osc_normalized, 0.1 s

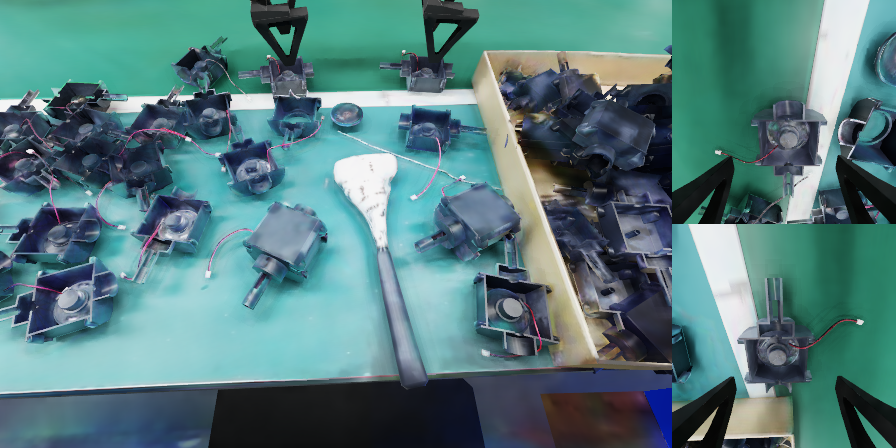R 685 -122 71, 2 0 -100, 100 -9 2, 79. L 673 98 73, 2 -5 -100, -99 -16 -1, 80. Base. Camera 219 27 316, 51 -1 -86, 0 -100 0

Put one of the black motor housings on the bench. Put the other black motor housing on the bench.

[-0.012, 0.002, -0.049, -0.001, 0.013, 0.000, -0.58, -0.015, 0.017, -0.042, -0.018, 0.008, 0.001, -0.60, 0.000, 0.000, 0.000]
